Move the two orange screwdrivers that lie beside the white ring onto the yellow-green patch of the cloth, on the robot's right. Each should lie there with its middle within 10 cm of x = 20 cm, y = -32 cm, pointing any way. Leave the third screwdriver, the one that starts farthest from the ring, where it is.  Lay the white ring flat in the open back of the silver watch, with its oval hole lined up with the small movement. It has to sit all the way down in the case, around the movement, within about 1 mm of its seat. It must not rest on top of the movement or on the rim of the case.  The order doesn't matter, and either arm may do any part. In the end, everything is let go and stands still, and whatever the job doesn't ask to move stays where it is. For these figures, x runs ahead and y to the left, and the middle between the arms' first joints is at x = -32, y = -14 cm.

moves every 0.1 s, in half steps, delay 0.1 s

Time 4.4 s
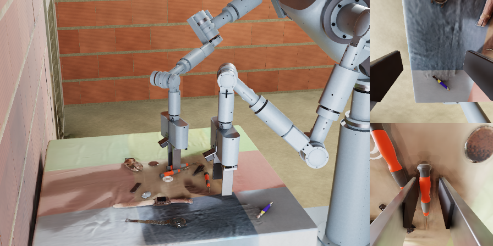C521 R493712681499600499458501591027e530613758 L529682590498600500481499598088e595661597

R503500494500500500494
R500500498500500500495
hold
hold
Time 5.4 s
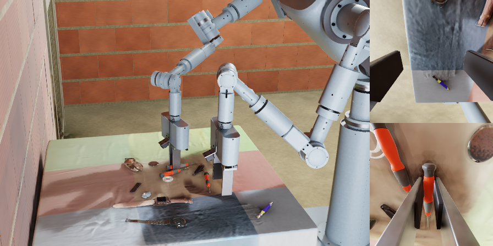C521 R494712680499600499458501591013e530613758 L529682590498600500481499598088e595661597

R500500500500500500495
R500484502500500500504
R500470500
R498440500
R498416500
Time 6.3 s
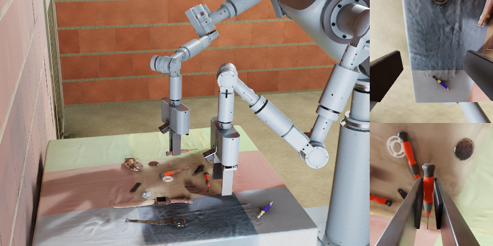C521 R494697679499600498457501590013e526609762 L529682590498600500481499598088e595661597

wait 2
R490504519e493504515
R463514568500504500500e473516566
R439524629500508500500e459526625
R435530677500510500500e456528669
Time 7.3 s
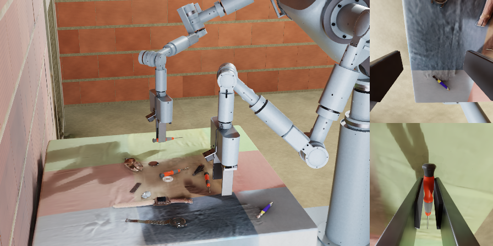C521 R481705726499600499465500594013e517615803 L529682590498600500481499598088e595661597

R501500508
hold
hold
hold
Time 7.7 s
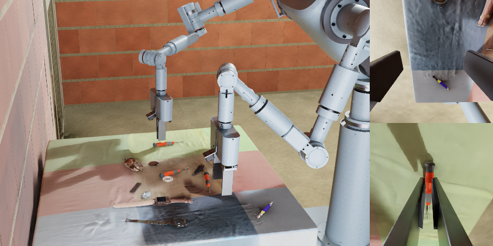C521 R481705729499600499466500594008e517615808 L529682590498600500481499598088e595661597

hold
R500502500500500500522
R498500500500500500522
R500500500500500500507
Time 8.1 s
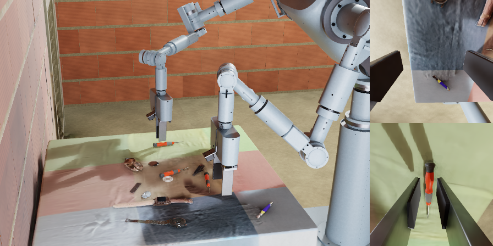C521 R481705729499600499466501594026e517615808 L529682590498600500481499598088e595661597

hold
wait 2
R500508502500504498500
R500516500500508500500
R500516500500506500500
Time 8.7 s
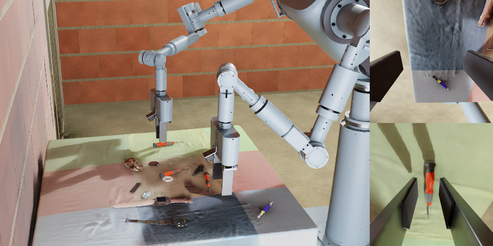C521 R481706729500600499468501595030e518616807 L529682590498600500481499598088e595661597

R502514500
R500514500
R500512500
R502512500
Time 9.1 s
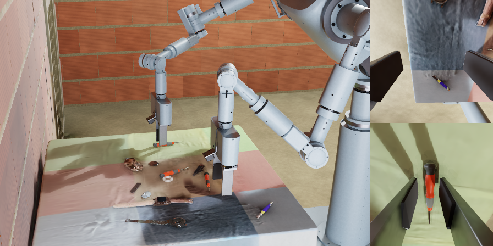C521 R481709728500600499469501595030e518617807 L529682590498600500481499598088e595661597

R500512500
R500508500
R502504500
R500504500
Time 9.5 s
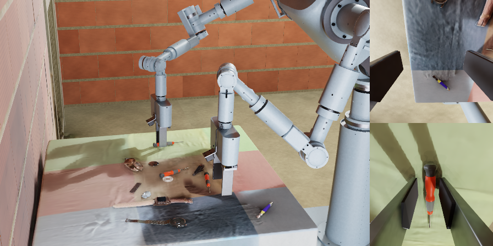C521 R481711728500600499469501595030e519618806 L529682590498600500481499598088e595661597

R500504500500500500491
R500500500500500500491
hold
hold
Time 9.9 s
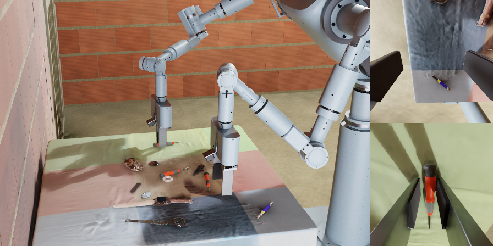C521 R481711728500600499469501595023e519618806 L529682590498600500481499598088e595661597

hold
hold
R500500500500500500486
R500500500500500500486
R500500500500500500495
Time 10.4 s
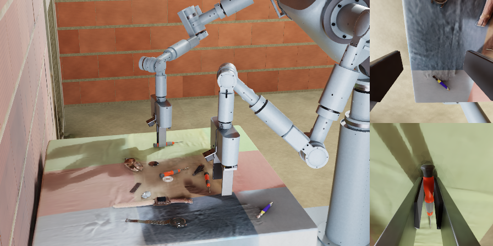C521 R481711728500600499469501595014e519618806 L529682590498600500481499598088e595661597

R500500500500500500495
R500500500500500500495
R500492500500500500504
R500484500
R500480500
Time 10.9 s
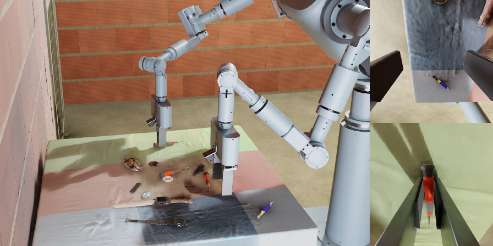C521 R481711729500600499469501595013e519618806 L529682590498600500481499598088e595661597

R498478500
R498488500
hold
hold
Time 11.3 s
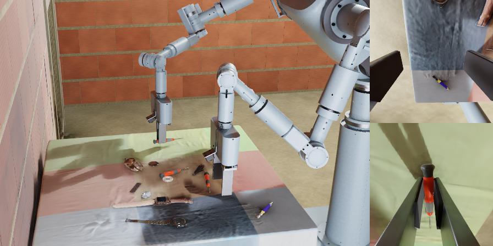C521 R481708728500600499469501595013e518616807 L529682590498600500481499598088e595661597

hold
R497504504
R495510507
R494514509
R497516508
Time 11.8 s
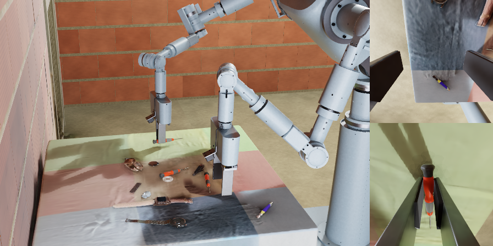C521 R480708729500600499469501595013e518617807 L529682590498600500481499598088e595661597

R499514504
R500510502
R500508500
R502506500
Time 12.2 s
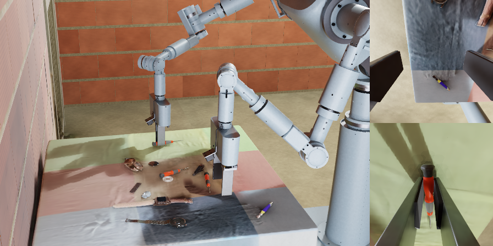C521 R480711730500600499469501595013e518618807 L529682590498600500481499598088e595661597

R502502500500500500517
R500500500500500500517
R500500500500500500506
R500502500
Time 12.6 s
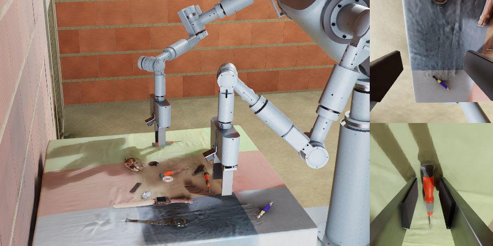C521 R480711730500600499470501595030e519618807 L529682590498600500481499598088e595661597

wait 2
R500480500
R500458500
R498432500
R498414500
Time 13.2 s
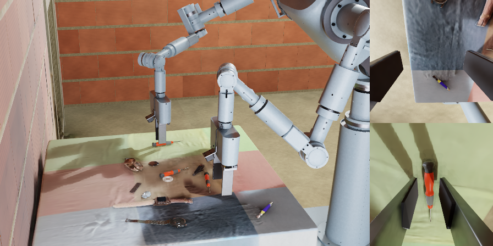C521 R480706730500600499469501595030e518616808 L529682590498600500481499598088e595661597

R496448499
R496488499
hold
hold
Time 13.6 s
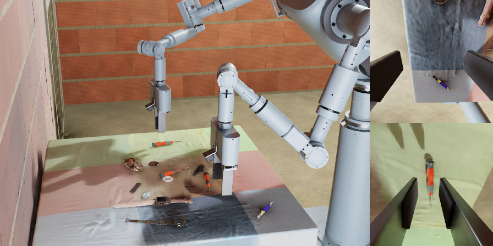C521 R480696729500600498469501595030e516611809 L529682590498600500481499598088e595661597

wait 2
R495502481500498502500e501502482
R485508428497492508500e503508440
R480512366492484513500e512516392
R488514325491480515500e525518356
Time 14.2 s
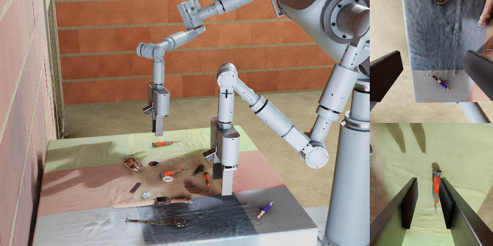C521 R477698720495600497465501594030e517613800 L529682590498600500481499598088e595661597

R510516303491476515500e540514337
R537514301491472515500e557506338
R558508320494472511500e563500355
R558508364499478508500e560494383
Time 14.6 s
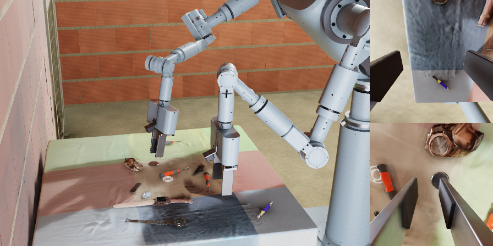C521 R479701680485598489448501585030e525615769 L529682590498600500481499598088e595661597

R544504417499488504500e539494432
R520500467e515498476
R505500495
hold
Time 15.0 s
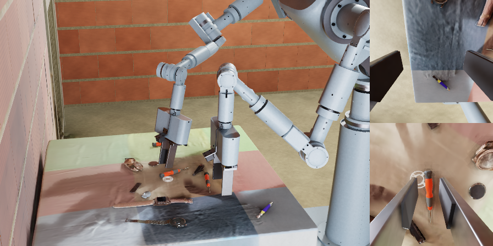C521 R486702664483598487441500581030e533614755 L529682590498600500481499598088e595661597

hold
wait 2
R500510500500496500500
R500520500500494500500
R502522500500494500500
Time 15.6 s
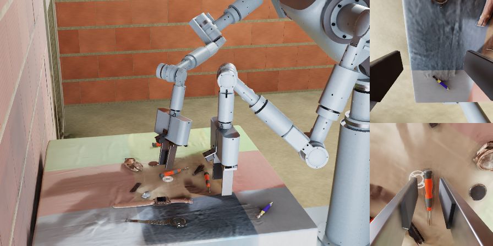C521 R486703665483598487440500580030e533615755 L529682590498600500481499598088e595661597

R502522498
R500524500
R502524500
R502518500
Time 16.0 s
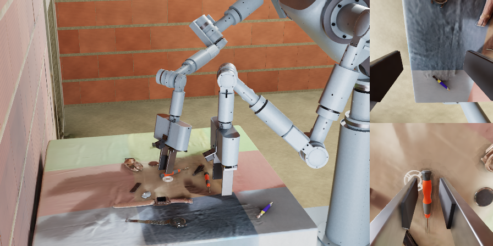C521 R486708665483598487438500579030e534616754 L529682590498600500481499598088e595661597

R502514500
R500508500
R500504500
R500502500500500500491
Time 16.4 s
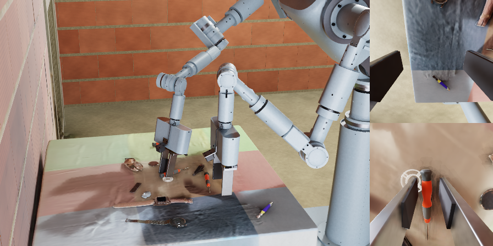C521 R486711665484598487438500579030e535617753 L529682590498600500481499598088e595661597

R498500502500500500491
R498500502500500500484
R500500500500498500486
R500500500500498500495
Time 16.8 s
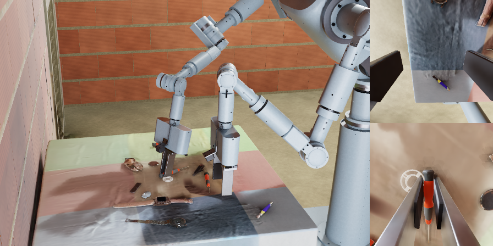C521 R486711665484598487438500578014e535617753 L529682590498600500481499598088e595661597

R500500500500500500495
R500500500500500500495
R500484500500500500504
R500470500
R500440498
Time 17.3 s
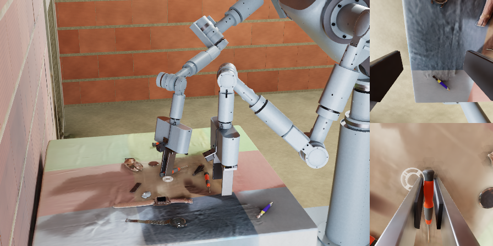C521 R487710665484598487438500578014e535616754 L529682590498600500481499598088e595661597

R498416500e478488520
R496448499e490496512
R498488498
hold
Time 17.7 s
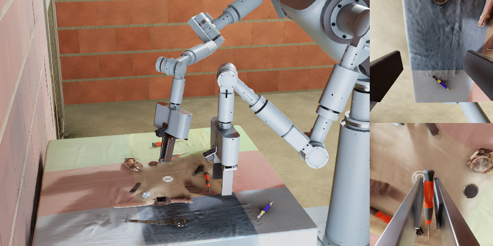C521 R486697664483598486438500578014e532614756 L529682590498600500481499598088e595661597

hold
hold
R494502511498502500500e494506513
R479504539498508502500e482516541
R466510575498516502500e470526574
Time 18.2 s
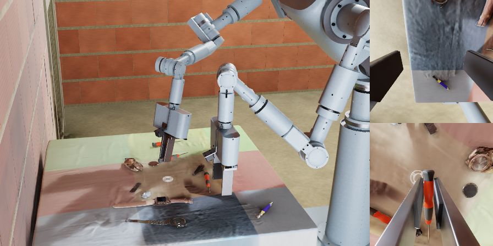C521 R485697667483598486439501579014e530616760 L529682590498600500481499598088e595661597

R462516607498522502500e464532605
R469522633500524502500e466532628
R485524648502524500500e472530639
R501524651502522498500e482524641
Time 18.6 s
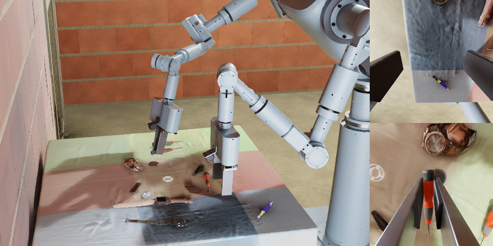C521 R479701691480597488454501589014e524621782 L529682590498600500481499598088e595661597

R513520637502518498500e492516629
R518516609502512498500e499510602
R514512570502508498500e500504563
R505506527e502502525
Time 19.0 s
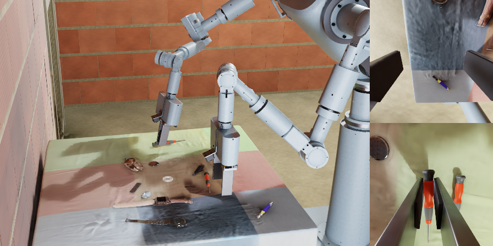C521 R481704717480598492465500594014e522625805 L529682590498600500481499598088e595661597

R501502504
hold
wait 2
R500512500
R500524500
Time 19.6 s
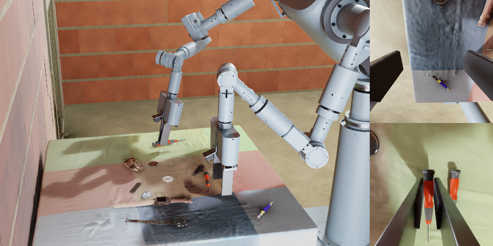C521 R482705718480598492466500594014e522625808 L529682590498600500481499598088e595661597

R502522500
R502520500
R500516500
R500512500
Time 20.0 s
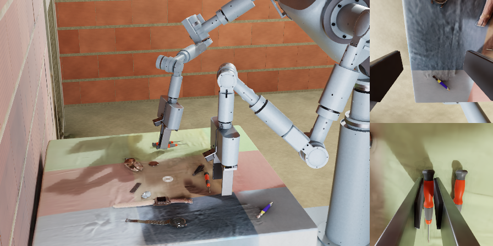C521 R482709718480598492466501594014e523627807 L529682590498600500481499598088e595661597

R500508500
R502504500
R500502500500500500517
R500502500500500500517
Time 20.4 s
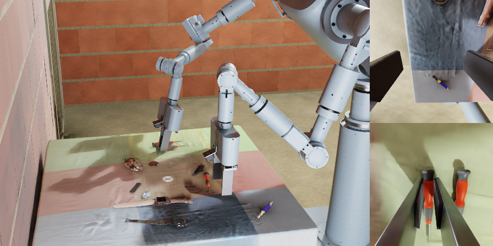C521 R482711718480598492466501594019e524628807 L529682590498600500481499598088e595661597

R500500500500500500505
hold
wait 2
R500480500
R500460500
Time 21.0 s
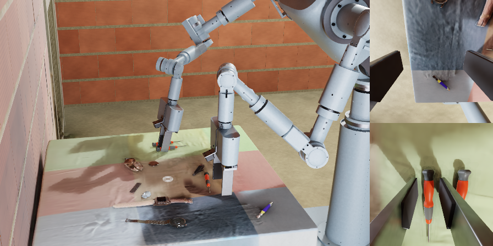C521 R482711718481598493466500594030e524627807 L529682590498600500481499598088e595661597

R498432500
R498412500
R496448499
R496488499
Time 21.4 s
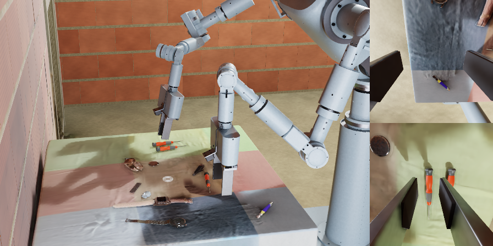C521 R483697718480598492465501594030e521622808 L529682590498600500481499598088e595661597

hold
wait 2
L490506510e497500506
L464520538e487496518
L436536573502498500500e474492532
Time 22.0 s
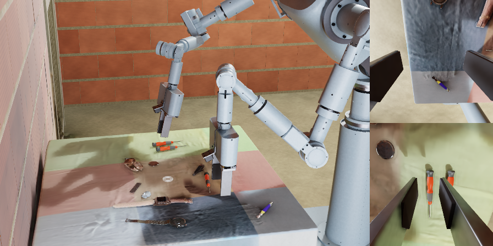C521 R482696717480598492465501594030e520622808 L526683592498600500481499598088e594660599

L413550606e461488546
L404558635502500500500e455482559
L404562653e451478566
L411560664499502504500e451474568
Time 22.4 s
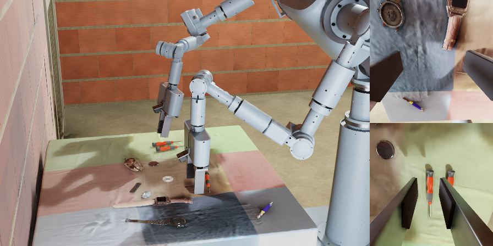C521 R482696717480598492465501594030e520622808 L507695617497600502479497598088e586657609

L423554665497504506500e457472567
L438546647495502507500e460470564
L452536625495502507500e467472555
L468524594497502506500e476476542
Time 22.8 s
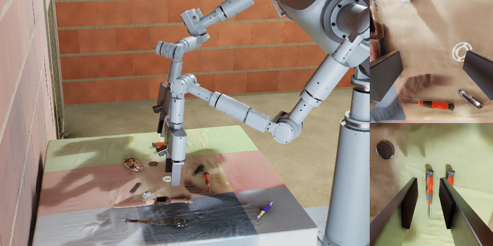C521 R482696717480598492465501594030e520622808 L491706650492600500480499598088e577652622

L484512554e487486526
L494504519e494494509
hold
hold
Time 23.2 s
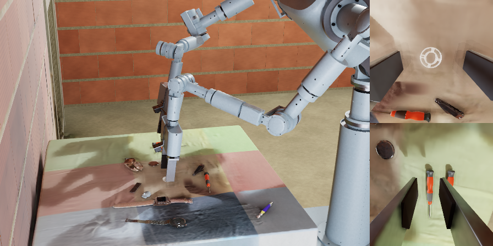C521 R482696717480598492465501594030e520622808 L488708660490600499481499598088e574649628

hold
hold
L498502500500500502461
L498504500500500502461
L500506498498500500478
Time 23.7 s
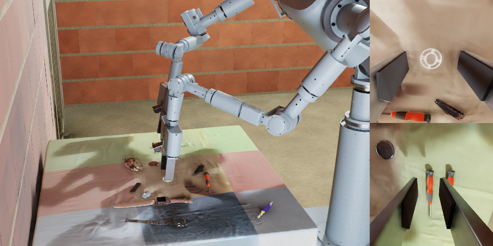C521 R482696717480598492465501594030e520622808 L487708660490599499481499598062e574649627

L498504498500500500495
L496504499e493496484
L496504497e493496484
L496502497
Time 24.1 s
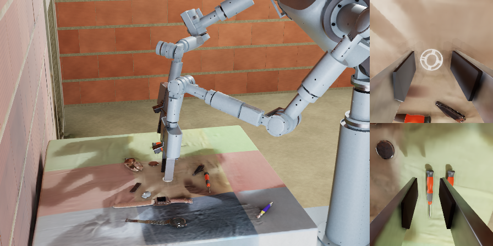C521 R482696717480598492465501594030e520622808 L487710660490599499480499598050e574649626

L498504500
L498504498
L498504498
L496504499
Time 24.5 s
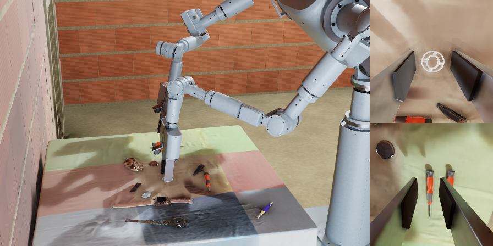C521 R482696717480598492465501594030e520622808 L487710659490599499480499598050e573648625

L496504499
L498502498
L498504498
L498504500
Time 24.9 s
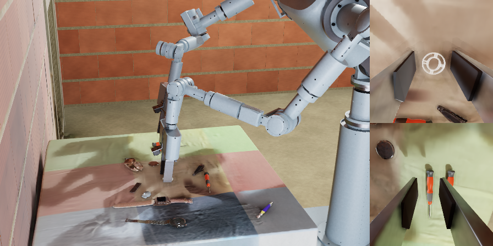C521 R482696717480598492465501594030e520622808 L487711659490599499480499598050e573648625

L498504500
L500504500
L500504500
L500506500
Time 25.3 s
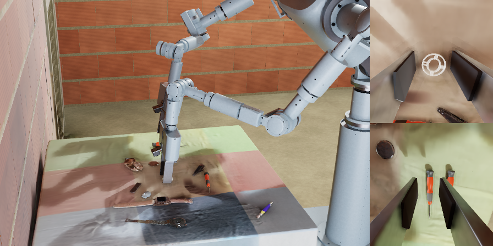C521 R482696717480598492465501594030e520622808 L486712659490599499480499598050e573648625

L500506500
L500504500
L500504500
L498506502
